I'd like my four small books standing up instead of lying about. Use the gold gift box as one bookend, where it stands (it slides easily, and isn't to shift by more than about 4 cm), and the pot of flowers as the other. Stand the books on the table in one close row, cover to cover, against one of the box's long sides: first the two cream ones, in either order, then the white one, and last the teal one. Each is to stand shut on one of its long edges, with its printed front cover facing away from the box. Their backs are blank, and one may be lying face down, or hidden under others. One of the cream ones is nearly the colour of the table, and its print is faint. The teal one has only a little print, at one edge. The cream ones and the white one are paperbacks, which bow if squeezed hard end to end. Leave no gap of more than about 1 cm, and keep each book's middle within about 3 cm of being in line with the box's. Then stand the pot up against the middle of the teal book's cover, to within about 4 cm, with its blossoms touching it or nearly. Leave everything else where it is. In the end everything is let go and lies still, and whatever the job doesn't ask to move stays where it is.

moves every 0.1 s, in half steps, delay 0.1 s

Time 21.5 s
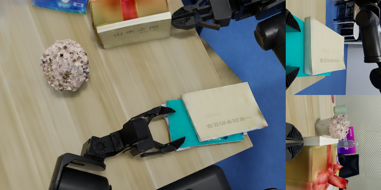C579 R517703340403515480480501598004e601673272 L522712271587542527531496405067e447685172

R568494493482500496505 L441504511505518503500
R582492487471500495505 L442502509505520503500
R585498477461502492512 L455510509503516504500
R581502471456500490510 L468516511504512502500
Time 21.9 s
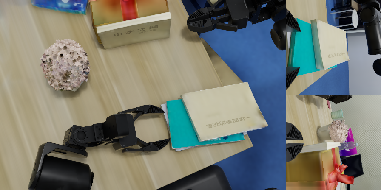C579 R529702337404514478480518596007e610672270 L513712271590542515517499401067e442683177

R579504465454498489516 L485526504502510501500
R578502469453500491511 L494530504502508501500
R577504466453500491516 L501520503
R575504465453500491511 L500508504
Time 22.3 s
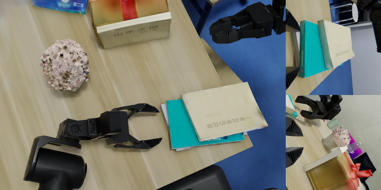C579 R545704330405513472482551584022e621668267 L510716272590542509510501401067e441683181

R570506461452500490516
R565508458452500490511
R559510453452500490512
R554512449452500490507
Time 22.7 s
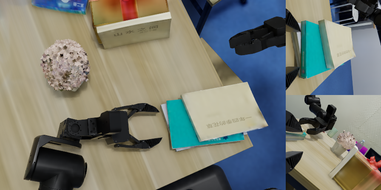C579 R558706321406509468487578561038e628663265 L510717272590542509510501400067e441683181

R548514443452500490508e534470494
R543516439452500490506e531470495
R542522436452498488508
R539520434452498490506
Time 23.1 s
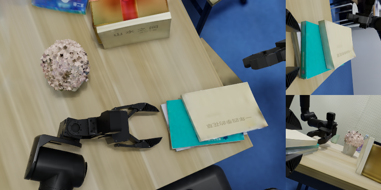C579 R568709309406504466494595530047e634659263 L510717272590542509510501400067e441683182

R528516438456500490507
R520514441461500490505
R491508446476500495500
R467504453486500497500
